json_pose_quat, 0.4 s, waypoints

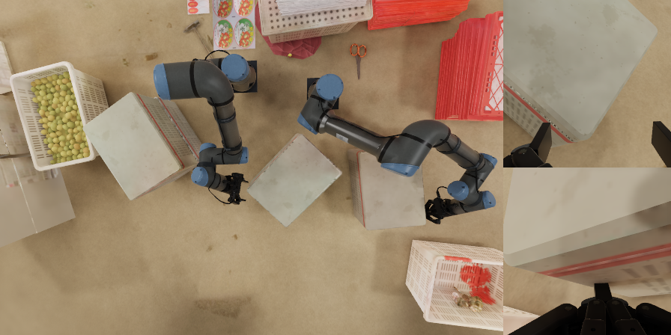R -501 -862 155, -57 41 -71, 82 27 -50, 0. L -564 52 303, -24 -62 -74, -91 -11 39, 88. Camera -242 -56 1617, -15 8 -99, 21 -97 -11
{"right": {"position": [-0.501, -0.862, 0.155], "rotation": [0.378, -0.602, -0.703, 0.031], "gripper": 0.000}, "left": {"position": [-0.564, 0.052, 0.303], "rotation": [0.343, 0.738, -0.572, 0.103], "gripper": 0.088}}

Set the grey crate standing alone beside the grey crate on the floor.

{"right": {"position": [-0.519, -0.840, 0.155], "rotation": [0.379, -0.625, -0.682, 0.018]}, "left": {"position": [-0.563, 0.052, 0.303]}}
